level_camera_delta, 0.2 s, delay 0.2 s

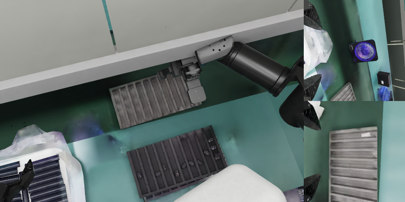R 89 996 426, -8 97 24, -95 0 -31, 92. L -412 895 107, 7 57 82, 100 0 -9, 92. Camera 1128, 0 95 30, 100 0 0

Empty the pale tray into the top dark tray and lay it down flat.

R505492497500500500501
